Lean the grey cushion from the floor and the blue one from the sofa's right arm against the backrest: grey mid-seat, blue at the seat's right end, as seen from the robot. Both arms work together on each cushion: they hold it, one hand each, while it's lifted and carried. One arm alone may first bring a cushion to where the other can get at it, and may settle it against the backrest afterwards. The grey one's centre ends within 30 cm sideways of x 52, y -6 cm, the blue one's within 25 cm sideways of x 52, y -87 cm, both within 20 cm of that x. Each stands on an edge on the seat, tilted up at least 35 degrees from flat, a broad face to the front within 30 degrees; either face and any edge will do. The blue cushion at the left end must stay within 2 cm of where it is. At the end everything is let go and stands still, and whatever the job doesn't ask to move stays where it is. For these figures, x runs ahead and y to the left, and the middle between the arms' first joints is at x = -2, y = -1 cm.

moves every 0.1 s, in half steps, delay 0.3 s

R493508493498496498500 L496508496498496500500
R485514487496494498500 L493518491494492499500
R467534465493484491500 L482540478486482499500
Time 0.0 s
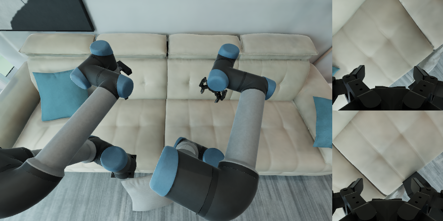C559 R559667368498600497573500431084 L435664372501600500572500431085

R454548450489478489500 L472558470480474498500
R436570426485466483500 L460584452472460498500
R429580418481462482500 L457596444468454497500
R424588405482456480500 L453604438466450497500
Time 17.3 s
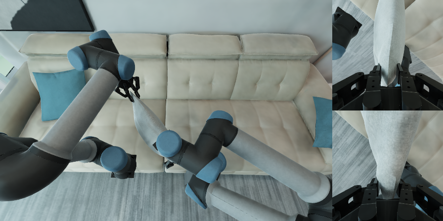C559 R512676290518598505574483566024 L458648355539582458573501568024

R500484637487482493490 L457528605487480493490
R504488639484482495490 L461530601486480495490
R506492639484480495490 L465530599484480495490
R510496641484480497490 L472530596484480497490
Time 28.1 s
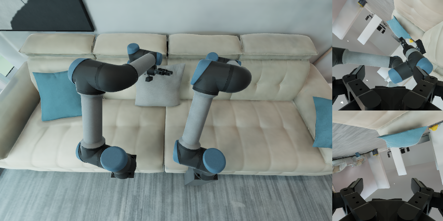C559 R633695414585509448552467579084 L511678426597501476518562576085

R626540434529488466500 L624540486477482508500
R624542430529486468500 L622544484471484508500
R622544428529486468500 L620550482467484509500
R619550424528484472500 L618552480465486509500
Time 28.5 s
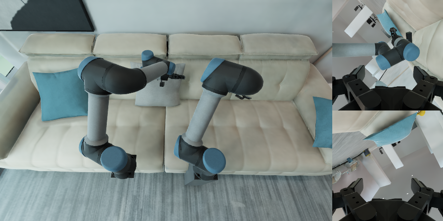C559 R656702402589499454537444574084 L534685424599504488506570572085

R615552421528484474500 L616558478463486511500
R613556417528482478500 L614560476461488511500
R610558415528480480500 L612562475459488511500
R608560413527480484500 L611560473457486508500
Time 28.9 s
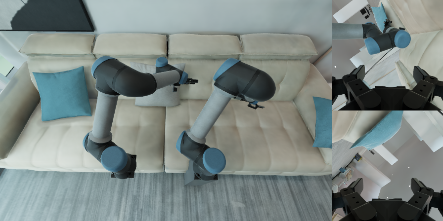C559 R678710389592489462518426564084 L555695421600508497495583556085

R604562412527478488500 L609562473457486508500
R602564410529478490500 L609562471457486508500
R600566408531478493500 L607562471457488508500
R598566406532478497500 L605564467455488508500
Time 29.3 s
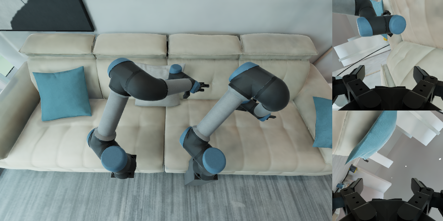C559 R699720374594484471501414551084 L575706417599514503485594531085

R596566406532476499500 L605564465455488508500
R594568404534476499500 L604566463453488508500
R594568404536476499500 L602564462453488506500
R590566407536476501500 L596562462453490504500
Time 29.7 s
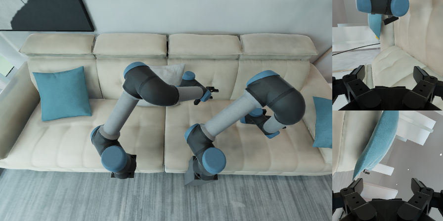C559 R717731357597485482492406533084 L593718412598521506479598503085

R586562411534476503500 L592560462456490502500
R569554424528480502500 L575550466462494503500
R556544434524484502500 L563542471468494501500
R534530457516490501500 L542526479480498500500
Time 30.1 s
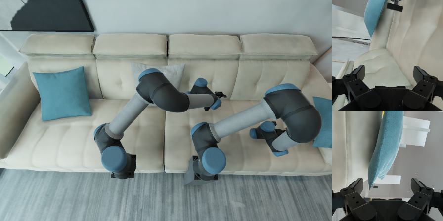C559 R734743340599487494488401510084 L611730405596527506476593473085

R523520470512492501500 L530518482486498501500
R509512489 L515504491
R504506496 L509500493
L506496497
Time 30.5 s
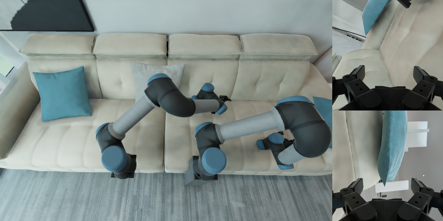C559 R744750329599489502489401495084 L620738401596529504476586455085

L504498496
L504498498
L504498496
L504498498
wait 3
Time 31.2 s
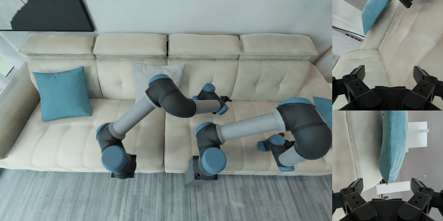C559 R745751328599489503489401493084 L622738400596529503476585454085

hold
R512500499
R524500500
R556496501
R576494500500498502500
R594492502
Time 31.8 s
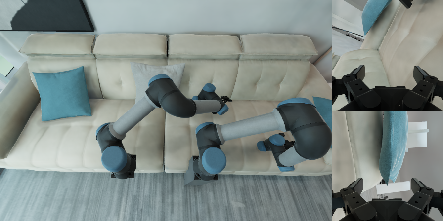C559 R746751328599489503489401493084 L622738400596529503476585454085

R592492502
R576494500
R556496499
R530500499500500502460
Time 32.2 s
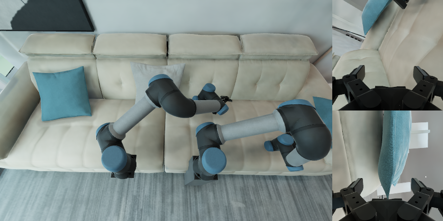C559 R759750329599490504490401493084 L622738400596529503476585454085

R518500498500500502460
R506502497500500502460
R504500496500500500460
R500502496500500500460
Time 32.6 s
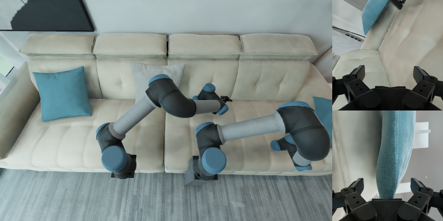C559 R769749329599490504490401493075 L622738400596529503476585454085

R500502496500500500460
R500502496500500500464
R500502496500500500464
R500500498500500500464
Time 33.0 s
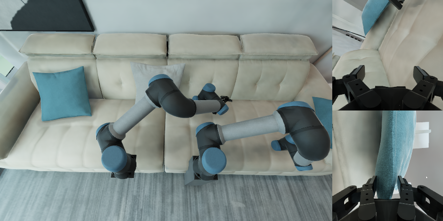C559 R769749329599490504490401493036 L622738400596529503476585454085

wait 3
R492498497
R484494499498500502490
R464486499494500503490
R450476500490500505490
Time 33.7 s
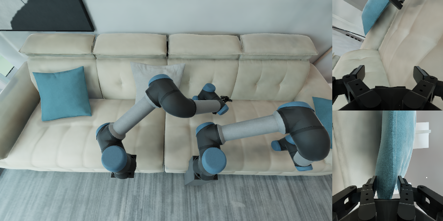C559 R769749329599490504490401493035 L622738400596529503476585454085

R426464502486500505490
R411454505485498507490
R401448508488498505490
R401444510490496503490
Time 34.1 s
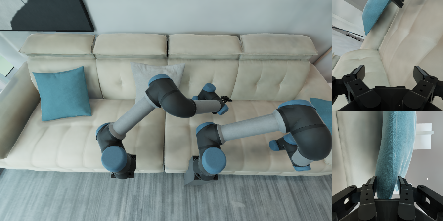C559 R762747329600493504493400497035 L622738400596529503476585454085

R401442508492498501490
R399440508494498499490
R399440506496500502490
R399438506494500503490
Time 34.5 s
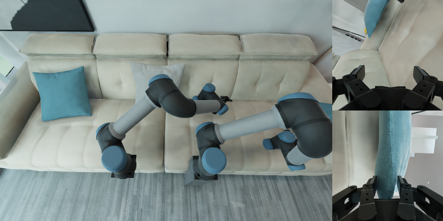C559 R745740329600498506497400504035 L622738400596529503476585454085

R401436504494502503490
R399436504494502501490
R400436502
R400436502498498500490
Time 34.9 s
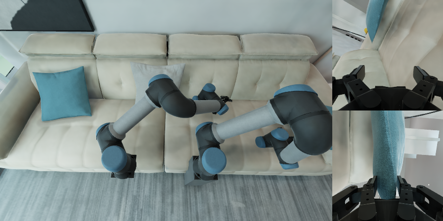C559 R726732329600501505501400508033 L622738400596529503476585454085

R400438502498494502490
R400442502498494504490
R396452499495490508490
R394462497493486511490
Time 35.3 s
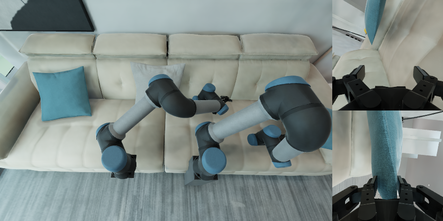C559 R707722329600503505503401510033 L622738400596529503476585454085

R396476497488476519490
R400484500486470525490
R407478502490466523490
R413466505494464518490
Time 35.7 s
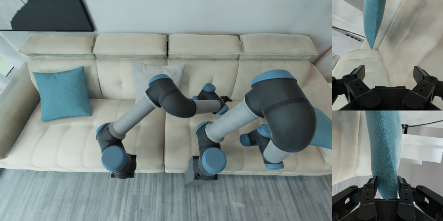C559 R688716328599511512509401514033 L622738400596529503476585454085

R413470507497466514490
R407480508495466516490
R415496509493474515490
R429504506493480513490
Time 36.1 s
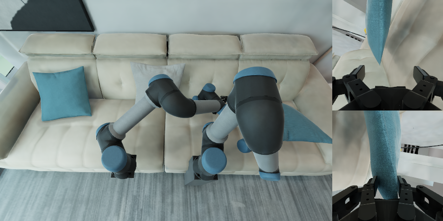C559 R670713329591527531520405523033 L622738400596529503476585454085

R453508506495490508490
R470504503498494504490
R488500503
R496500502
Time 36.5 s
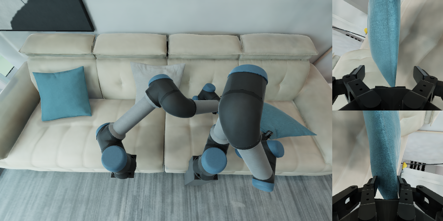C559 R656713330582537543525408530033 L622738400596529503476585454085

hold
hold
hold
hold
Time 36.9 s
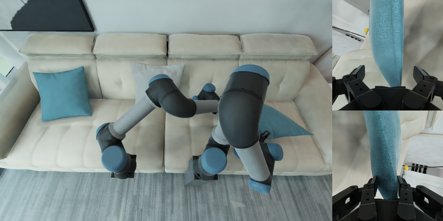C559 R653713330581538544526408530033 L622738400596529503476585454085

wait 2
L508504497502492502500
L514508495504486504500
L539518495504480504500
L556520499506478504500
L558518503504484502500
L544514506502494502500
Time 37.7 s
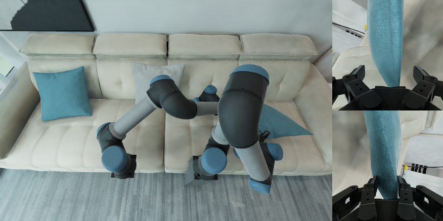C559 R653713330581538545526408531032 L624740400595531509477585453085

L526508506500500500460
L516504503500500500460
L504502502500500500460
L502500502500500500460
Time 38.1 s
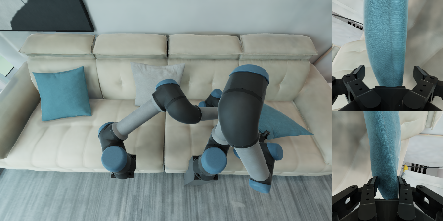C559 R653713330581538545526408531032 L633743400593532517479586453084

L500500500500500500460
L500500502500500500460
L500500502500500500460
L500500502500500500460
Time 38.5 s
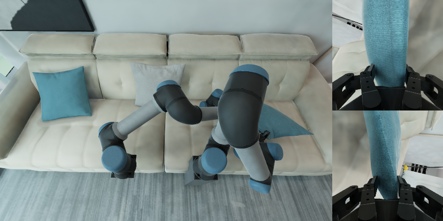C559 R653713330581538545526408531032 L634743400593532517479586453046

L498500502500498500460
hold
hold
hold
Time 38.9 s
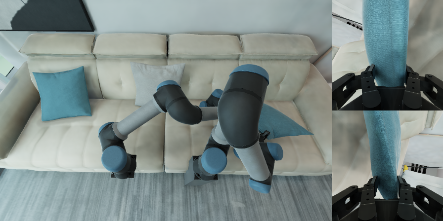C559 R653713330581538545526408531032 L634744400593532517479586453045

hold
R498496506 L501498506
R497494512498500498490 L501498512498502498490
R493488530496502496490 L503500530496504496490
R490484541495504494490 L507502541495504494490
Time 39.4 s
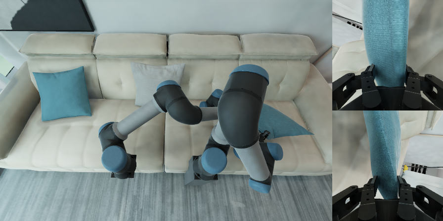C559 R653713330581538545526408531032 L634744400593532517479586453045

R487476559493506491490 L511500557493504489490
R484470567491506489490 L511500561491506487490
R482462573487506487490 L511500561487506485490
R480456571485506485490 L511498555485506487490
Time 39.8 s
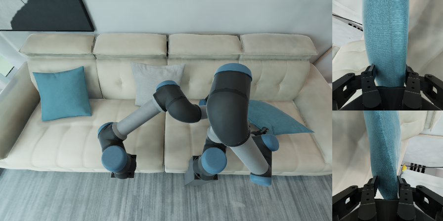C559 R652711336583537543524408532032 L635744406594530515480585451045

R478444566479506482490 L510496545481506484490
R475434564477504482490 L511494537477506482490
R471418564470504479490 L508494521470504479490
R470410566466502479490 L509494513464502479490
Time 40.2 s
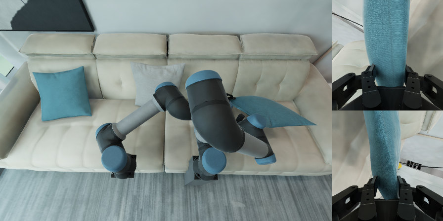C559 R648704349587533536518410539032 L637744416597523509486582445044

R473406578458500476490 L508498505460498479490
R477408586456498478490 L508502503456496478490
R485420601452494480490 L508510505453492482490
R493430608451492482490 L511514507451492484490
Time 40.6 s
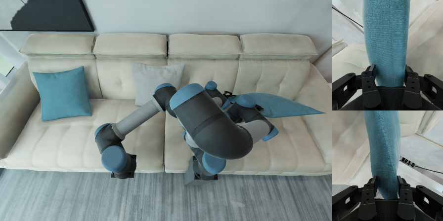C559 R643690361591528529508417555032 L639742419599512503494571430044

R496446618451492486490 L513522507451490486490
R494454620451494486490 L514522503451492486490
R494466622451496490490 L510524501453494490490
R494476620453498490490 L510524499455498492490
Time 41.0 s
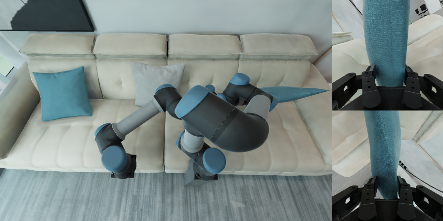C559 R640676379593525525496437577032 L641743420600501506504548413043

R495488604462500495490 L506522502462500497490
R497496588468502497490 L504520504468502499490
R499500558480502500490 L500516504480502500490
R500502542486502499490 L500512504486502501490
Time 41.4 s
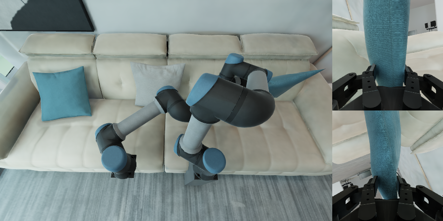C559 R638670401594526521490462592032 L643746421600497509510521403042

R501502516 L500508500
R501500508 L500506500
L500504498
hold
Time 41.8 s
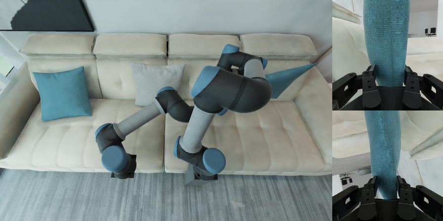C559 R638670412595527516491474596032 L643748422600498509509508401042

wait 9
R495500508 L496504506
R491502515498498500490 L493506509498498498490
R479506536494498498490 L484510523494498498490
R469508554492496497490 L477514530492496497490
R478510574484500501490 L478516526484500501490
R495510582478502504490 L483518517476502504490
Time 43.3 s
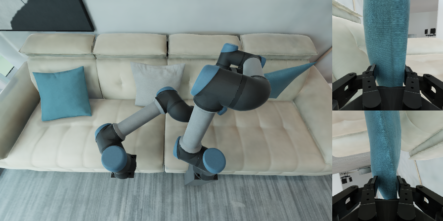C559 R637670414595527516490476597032 L642748423600497509509507401042

R513522585471506508490 L494526505469506507490
R519532582471506508490 L500532504471506508490
R521546580471506506490 L504542502471506506490
R517552580474506504490 L504544502472506504490
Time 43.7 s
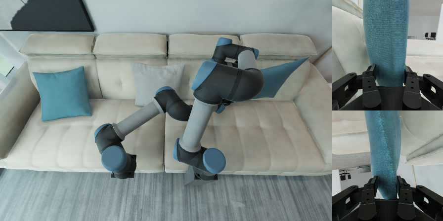C559 R634672427595529513491487599032 L639750427600499509509496400041

R512554569476506502490 L502544502474506504490
R511550563478506502490 L502538502478504504490
R508540547484504503490 L500530500482504502490
R507532539486502501490 L500524500486502501490
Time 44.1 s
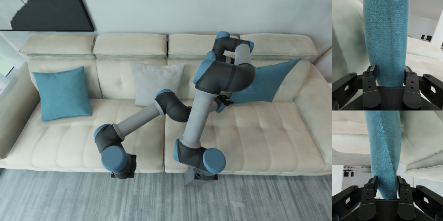C559 R638680441594534503495504600032 L640757427600503505505478403041

R502522522492500501490 L500516500490502501490
R501516516 L500512500
R499508506 L500508500
R500504504 L498506500
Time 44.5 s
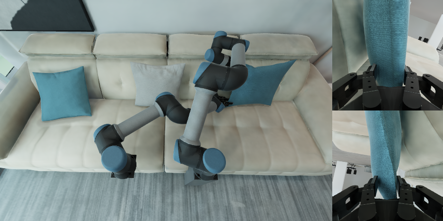C559 R640686450594535497497515599032 L640761427600505502504468405041

R498504502 L498504500
R498504502 L498504498
L498504498
hold
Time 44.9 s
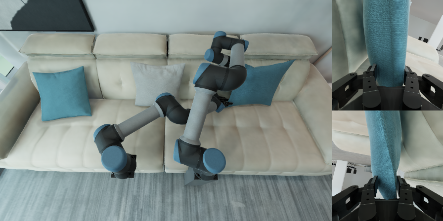C559 R640687451594535497497516599032 L640762428600505502504467406040

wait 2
R500502500500500500540 L500502498500500500540
R500502500500500500540 L500502500500500500540
R500500500500500500540 L500502500500500500540
R500500500500500500540 L500500498500500500537
R500500500498500500531 L500498500500500500525
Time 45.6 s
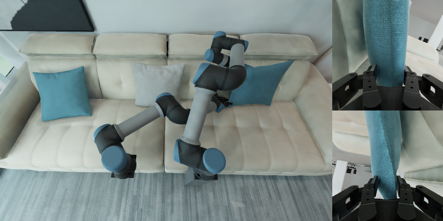C559 R640688451594535497497516599036 L640763428600505502504467406044

R500502500498502500519 L502496500500500500513
R502502498498502500507 L504492502
R502500498
hold
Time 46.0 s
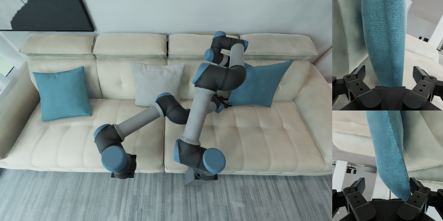C559 R640688451594535497497516599081 L640763427600506502504466406084

hold
hold
hold
hold
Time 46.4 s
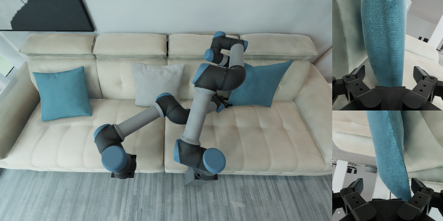C559 R640688451594535496497517599084 L640763427600505502504466406085

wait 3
R492496499502498500500 L496500500
R484494499504496502500 L492498499498500502500
R464484501506492504500 L478498498496498506500
R448478504507490507500 L466496499491498509500
R437458509513486509500 L446492499487496517500
R439444509517484509500 L434486500480494522500
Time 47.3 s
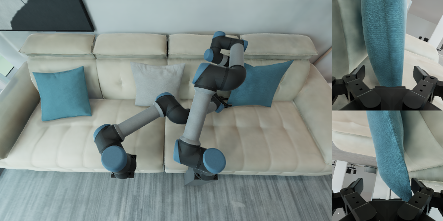C559 R638687451593536498496516599084 L639764427600506502504466406085

R459436513517486509500 L436482499480494520500
R477440512513492509500 L444480497483496517500
R491458513507496509500 L464480497492498505500
R495472512505498506500 L474480498496500500500
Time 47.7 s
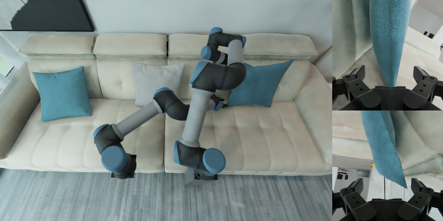C559 R629680452591540508488508599084 L629764426598518503511457410085

R497488508 L490484501
R500494504 L496486504
L500488504
L500488504
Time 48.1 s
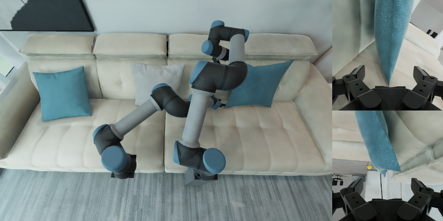C559 R627673454589544513485502599084 L623763425597522503514453413085

L500488504
L500488504
L500492502
L500496500
hold
